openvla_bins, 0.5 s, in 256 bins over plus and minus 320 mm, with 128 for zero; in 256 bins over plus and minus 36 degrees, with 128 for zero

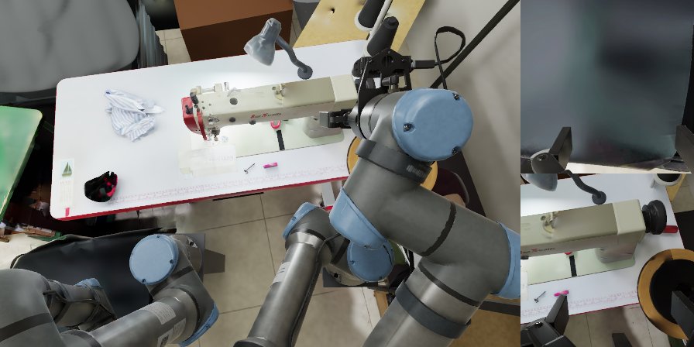R 187 -113 624, 2 -21 98, 100 -2 -2, 88. L -467 482 947, -20 5 98, 96 -19 21, 87. Camera 986, -1 -29 -96

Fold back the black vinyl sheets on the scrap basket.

128 128 128 128 128 128 255 148 141 148 134 90 161 254
